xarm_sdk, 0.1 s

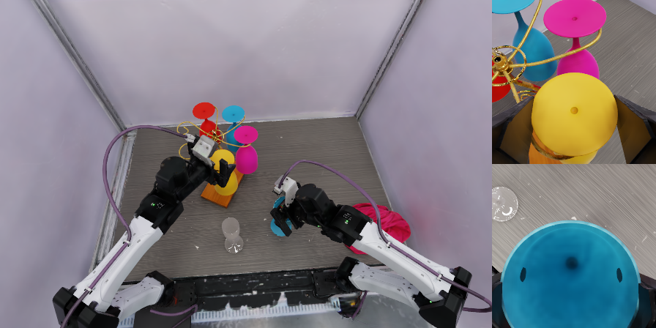R 195 -109 196, 52 51 -69, 70 -71 0, 80. L 324 76 340, 75 -64 -16, -65 -76 0, 75. Camera -96 26 979, 53 -3 -85, -7 -100 -1
right.set_servo_cartesian([195.3, -109.2, 196.1, 179.9, -46.7, 44.7])
right.set_gripper_position(765)
left.set_servo_cartesian([324.2, 75.8, 339.9, -179.5, -80.8, -41.2])
left.set_gripper_position(720)

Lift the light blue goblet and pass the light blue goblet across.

right.set_servo_cartesian([196.0, -107.2, 200.2, 177.2, -47.6, 48.2])
right.set_gripper_position(576)
left.set_gripper_position(844)
